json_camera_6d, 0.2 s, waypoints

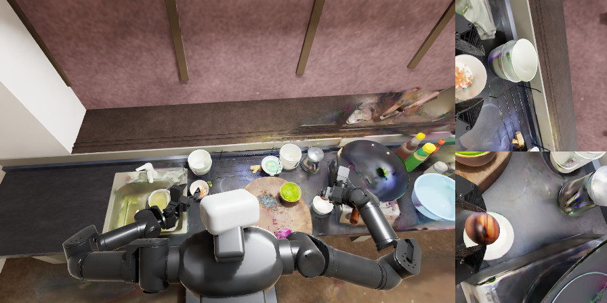R 510 235 1277, 14 24 96, 93 30 -21, 48. L -185 183 1283, 29 -44 85, 95 25 -19, 63. Camera 1353, -1 -56 -83
{"right": {"position": [0.510, 0.235, 1.277], "rotation": [0.341, -0.923, 0.177, 0.930, 0.304, -0.207], "gripper": 0.048}, "left": {"position": [-0.185, 0.183, 1.283], "rotation": [0.132, -0.864, -0.486, 0.949, 0.252, -0.189], "gripper": 0.063}}

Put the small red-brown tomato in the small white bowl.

{"right": {"position": [0.518, 0.248, 1.290], "rotation": [0.341, -0.922, 0.183, 0.929, 0.302, -0.213], "gripper": 0.042}, "left": {"position": [-0.185, 0.183, 1.283], "rotation": [0.133, -0.863, -0.487, 0.948, 0.253, -0.190], "gripper": 0.062}}
